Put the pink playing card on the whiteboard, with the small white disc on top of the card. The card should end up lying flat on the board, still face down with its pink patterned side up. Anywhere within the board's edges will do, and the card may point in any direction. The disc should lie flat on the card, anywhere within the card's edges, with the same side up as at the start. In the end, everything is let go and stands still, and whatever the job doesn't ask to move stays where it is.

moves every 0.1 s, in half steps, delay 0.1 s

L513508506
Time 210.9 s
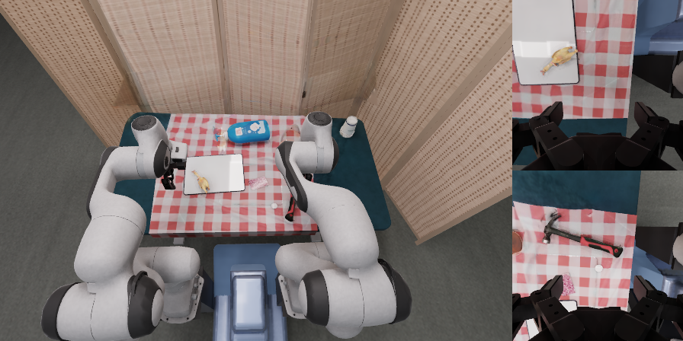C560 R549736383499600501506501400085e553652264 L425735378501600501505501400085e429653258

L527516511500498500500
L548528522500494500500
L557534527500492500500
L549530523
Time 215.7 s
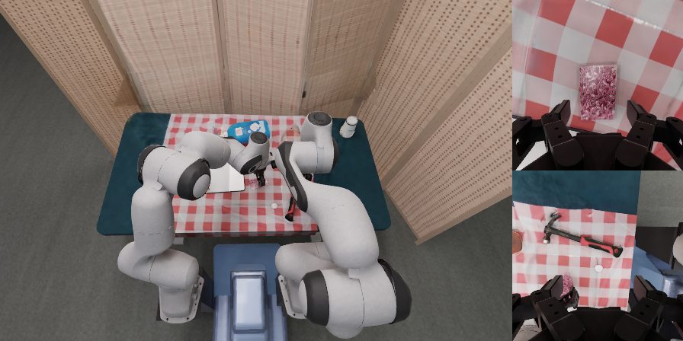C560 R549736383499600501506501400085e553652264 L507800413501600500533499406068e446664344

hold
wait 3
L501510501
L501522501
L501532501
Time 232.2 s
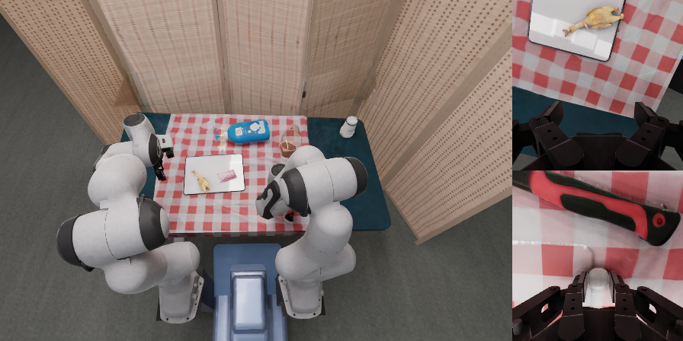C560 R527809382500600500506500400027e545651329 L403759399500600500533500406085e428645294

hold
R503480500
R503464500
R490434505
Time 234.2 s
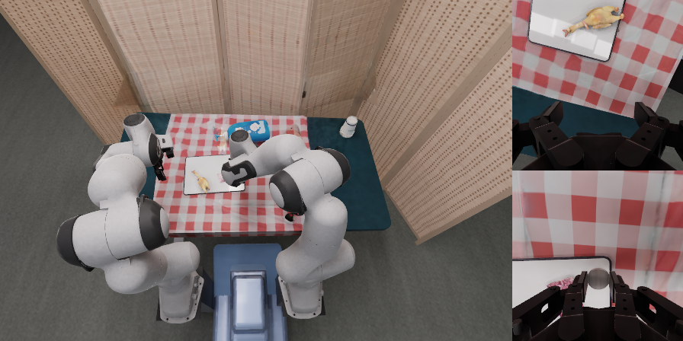C560 R484790410499600500506500400027e537655335 L403759399500600500533500406085e428645294

R445506539
R448508539
R452510535
R467508524
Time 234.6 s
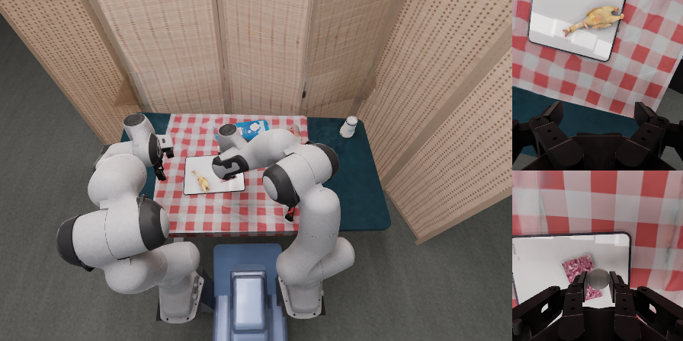C560 R473792417499600500506500400027e533660342 L403759399500600500533500406085e428645294

R481516515
R489522512
R488528510
R488520510
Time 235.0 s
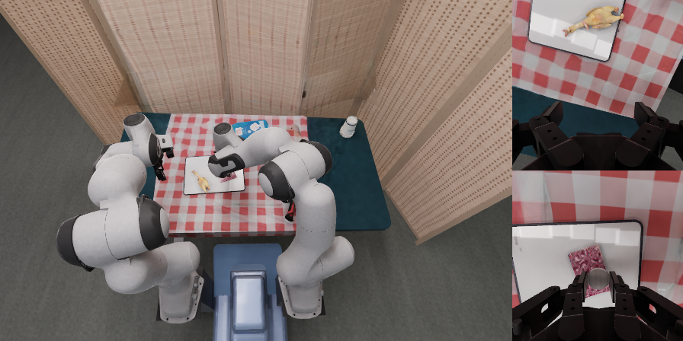C560 R470796420499600500506500400027e531663346 L403759399500600500533500406085e428645294

R490514508
R492512506
R493514507
R493514507
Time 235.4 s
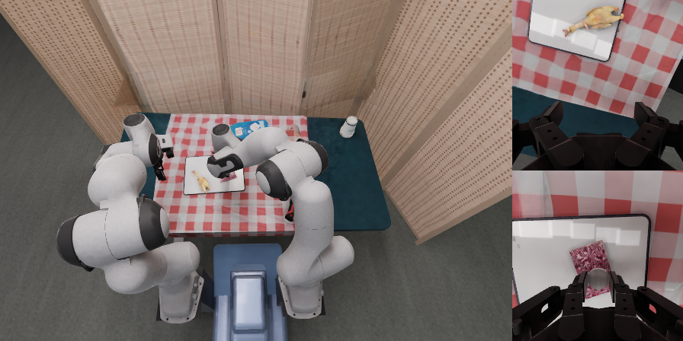C560 R468798421500600500506500400027e529666349 L403759399500600500533500406085e428645294

R493512507
R494508503
R497504503
hold
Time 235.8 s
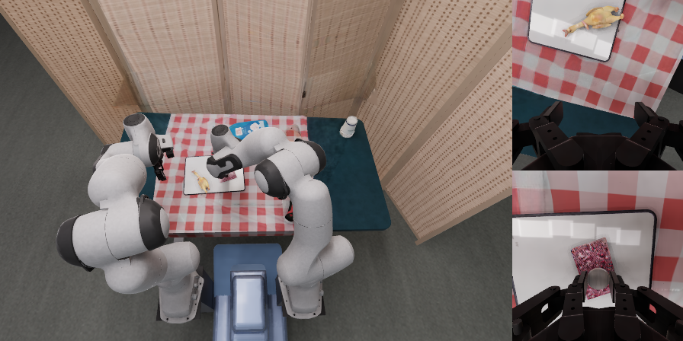C560 R467800422500600500506500400027e528667350 L403759399500600500533500406085e428645294

hold
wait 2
R499512501
R497520503
R497520503
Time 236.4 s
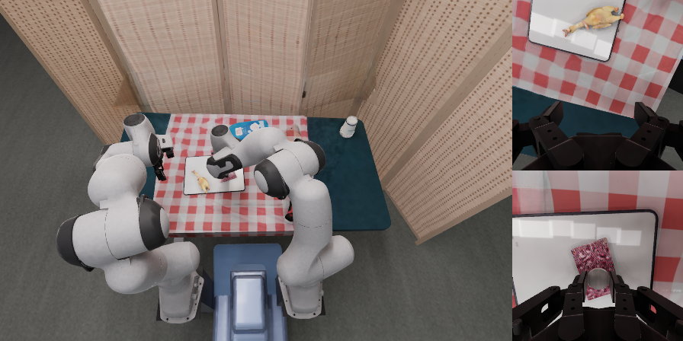C560 R467801422500600500506500400027e528668350 L403759399500600500533500406085e428645294

R497514503
R499510501
R499514501
R499516501
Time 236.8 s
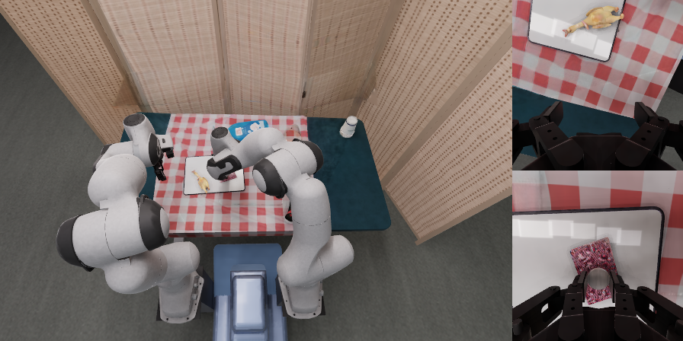C560 R467804422500600500506500400027e527670352 L403759399500600500533500406085e428645294

R499514501
R500508500
hold
hold
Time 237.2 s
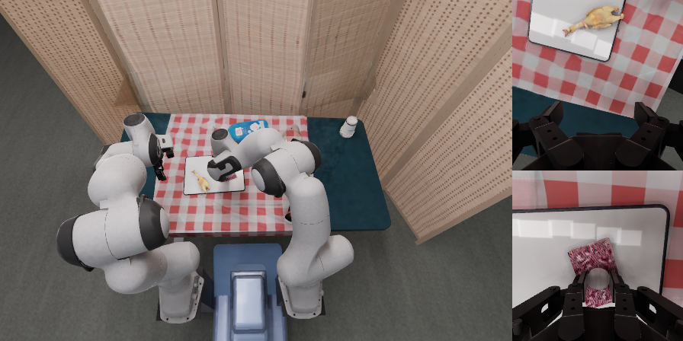C560 R467807422500600500506500400027e526671353 L403759399500600500533500406085e428645294

hold
hold
R500498500500500500525
R500498500500500500525
R500498500500500500525
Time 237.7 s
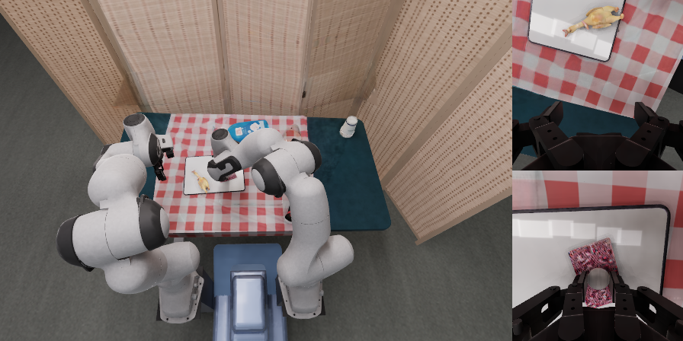C560 R467807422500600500506500400030e526671353 L403759399500600500533500406085e428645294

R500498500500500500517
R500482500500500500509
R500466500
R501434493499500499533
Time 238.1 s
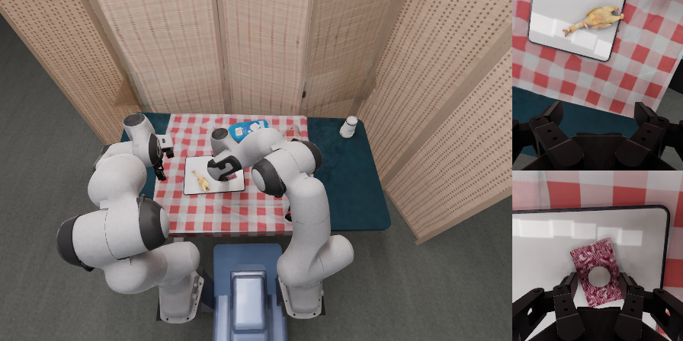C560 R467803423500600501506501400051e527669351 L403759399500600500533500406085e428645294

R499418489497500500533
R502402480499500501530
R503398473499500501522
R504400463499500501513
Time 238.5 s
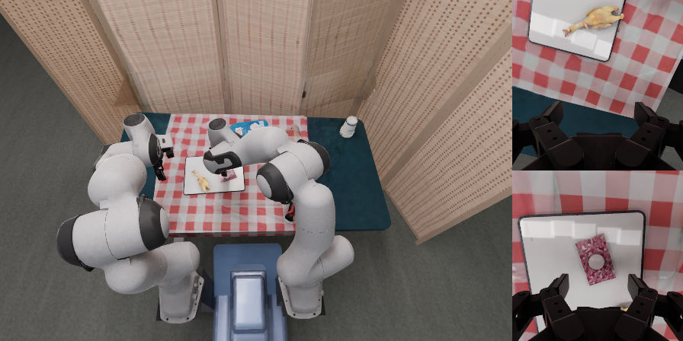C560 R467787421500600500506500400075e530662343 L403759399500600500533500406085e428645294

R501400460499500501505
R500446476
R502488491
R500516503
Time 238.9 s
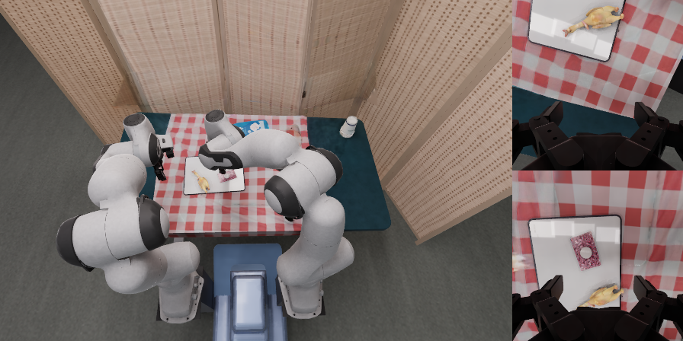C560 R467771414500600500505500400085e534654332 L403759399500600500533500406085e428645294

R500508503
R499496501
hold
hold
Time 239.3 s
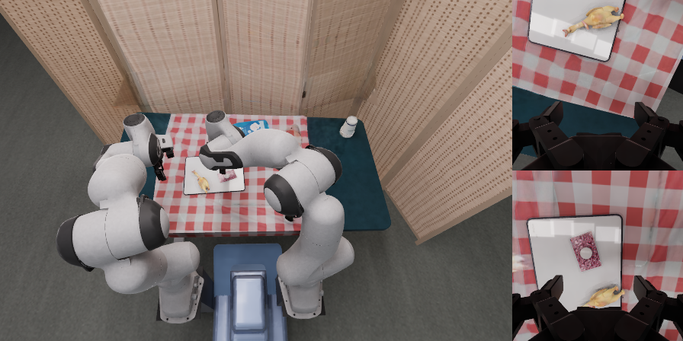C560 R467771415499600500505500400085e534654333 L403759399500600500533500406085e428645294

hold
hold
hold
hold
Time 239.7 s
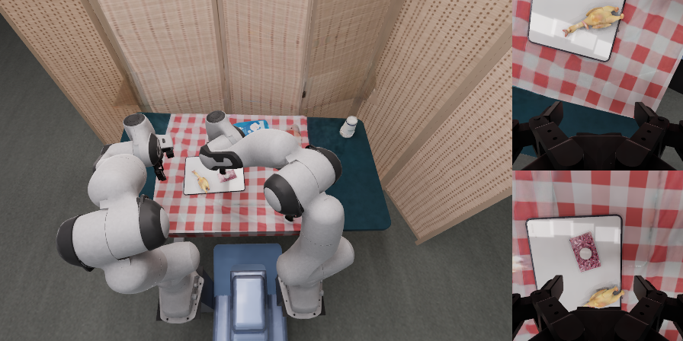C560 R467772415499600500506500400085e534654333 L403759399500600500533500406085e428645294

hold
hold
hold
hold
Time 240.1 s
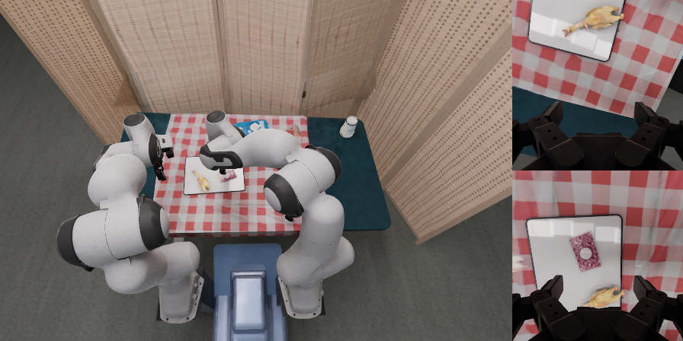C560 R467772415499600500506500400085e534654333 L403759399500600500533500406085e428645294

hold
hold
hold
hold
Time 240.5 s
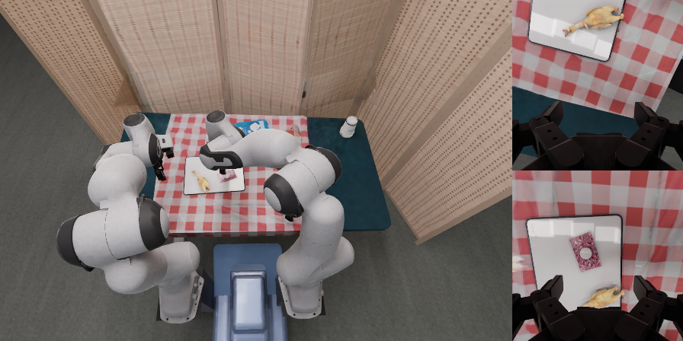C560 R467772415499600500506500400085e534654333 L403759399500600500533500406085e428645294

hold
hold
hold
hold
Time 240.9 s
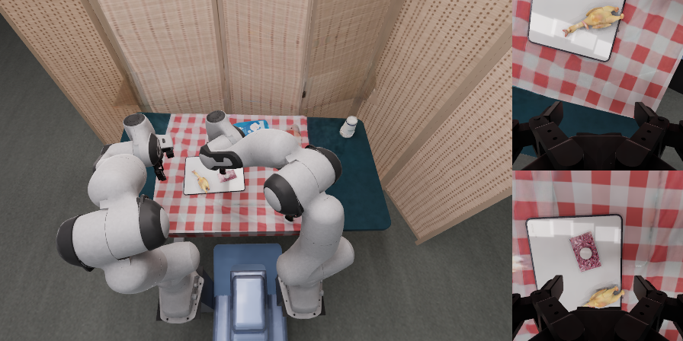C560 R467772415499600500506500400085e534654333 L403759399500600500533500406085e428645294

done
